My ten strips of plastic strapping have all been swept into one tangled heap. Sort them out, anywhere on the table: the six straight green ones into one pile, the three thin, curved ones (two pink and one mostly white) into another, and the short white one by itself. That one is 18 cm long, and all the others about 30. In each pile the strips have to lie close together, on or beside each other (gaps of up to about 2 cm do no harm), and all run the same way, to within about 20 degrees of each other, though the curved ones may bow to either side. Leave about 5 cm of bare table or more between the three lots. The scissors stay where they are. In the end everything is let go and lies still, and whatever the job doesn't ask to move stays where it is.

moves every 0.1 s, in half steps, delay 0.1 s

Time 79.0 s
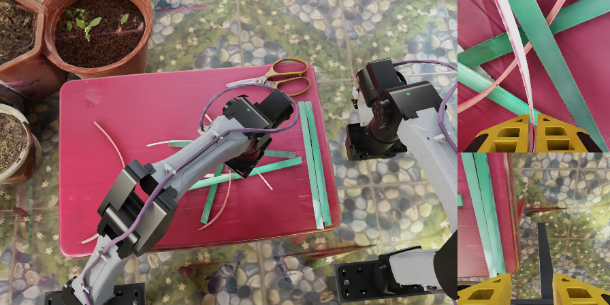C573 R571723318500600499600500508026 L512745319501600500561499580001

L491460492
L495460495
L496460497
L498462500
L500466500
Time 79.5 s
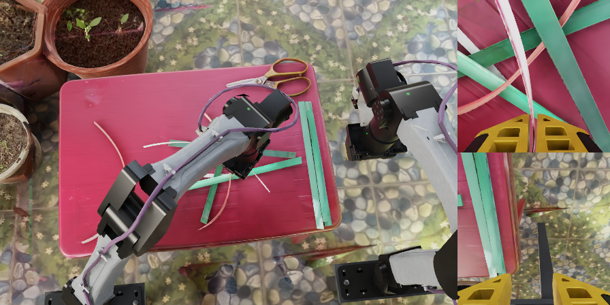C573 R571723318500600499600500508026 L510743318498600498561503580001

L500474500
L500486500
hold
L500506502
L502506502
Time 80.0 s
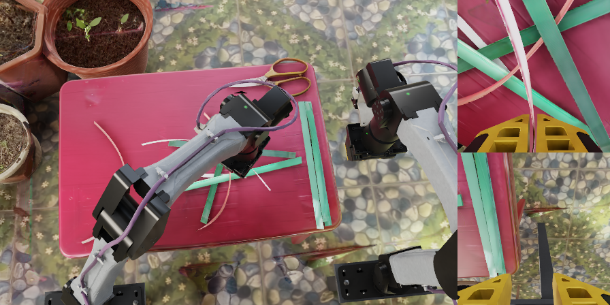C573 R571723318500600499600500508026 L510739318500600500561500580001

L502506502
L502506502
L502506502
L502506502
L502504502
L502506500
L500506500
L500506500
L500506500
L473506492500514500500
L446508483500526502500
L423506476500538500500
L421490486505544495500
L423482497508546489500
L425484497508548489500
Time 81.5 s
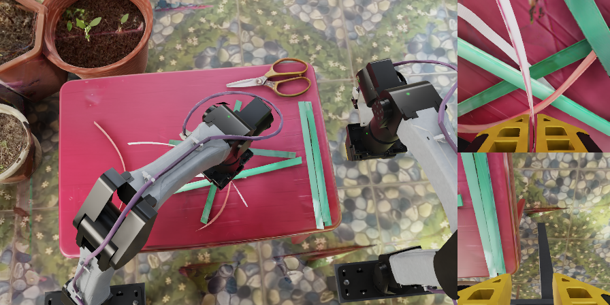C573 R571723318500600499600500508026 L499741311496600495572506569001

L424494493508550491500
L424498491507552493500
L424498491507552493500
L424498491507552493500
L422498490507552493500
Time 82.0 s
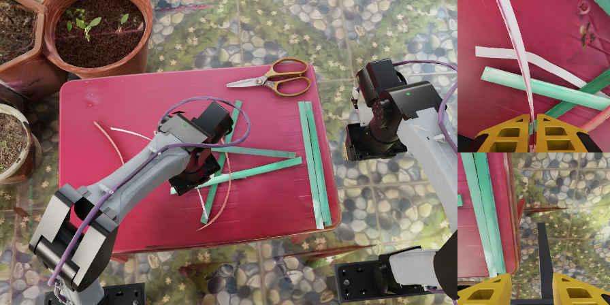C573 R571723318500600499600500508026 L482740307498600495588504548001

L421500488507554495500
L421500488507554495500
L421500488507554495500
L419502488507554495500
L419502486509554498500
